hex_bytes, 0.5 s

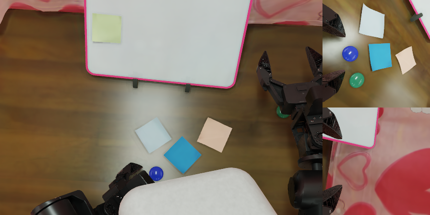R 289 899 301, -9 30 95, 100 -2 10, 92. L -31 1091 -3, 43 83 36, 63 1 -78, 68. Camera 1122, 0 99 17, 100 0 0

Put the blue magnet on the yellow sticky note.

8008008008008008000007F780A81D80080080043A
